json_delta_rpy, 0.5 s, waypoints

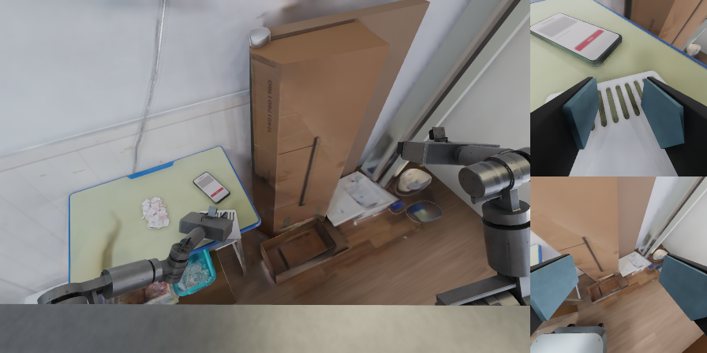R 542 -399 374, 76 0 -65, -1 -100 -2, 82. L 535 177 29, 75 -17 -65, -22 -98 0, 40. Base. Camera 73 0 851, 62 0 -79, 0 -100 0

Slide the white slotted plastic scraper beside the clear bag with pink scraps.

{"right": {"position": {"x": 0.0, "y": -0.2, "z": -0.3}, "rotation": {"roll": 0.0, "pitch": 0.1, "yaw": -0.1}}, "left": {"position": {"x": -2.8, "y": -0.5, "z": -5.5}, "rotation": {"roll": 0.1, "pitch": 0.1, "yaw": -0.1}, "grip": 0.50}}
